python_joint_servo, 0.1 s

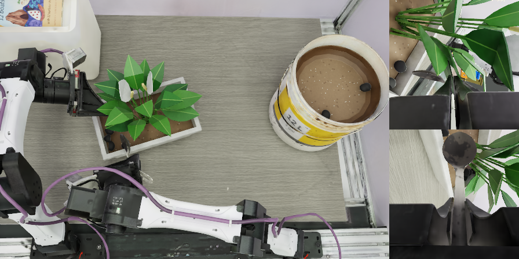R joints 81 125 126 -74 42 -27, 198 110 215, 70 11 -71, 69 14 71, 15. L joints 6 107 92 -77 69 7, 326 184 228, 8 -93 -37, -4 -37 93, 0. Camera 3 0 1054, 31 -4 -95, -1 -100 4
right.servo_j([1.405, 2.178, 2.205, -1.293, 0.742, -0.472])
right.gripper.move(0.015)
left.servo_j([0.111, 1.871, 1.612, -1.352, 1.196, 0.126])
left.gripper.move(0.000)

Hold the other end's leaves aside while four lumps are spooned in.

right.servo_j([1.404, 2.168, 2.189, -1.272, 0.745, -0.466])
right.gripper.move(0.000)
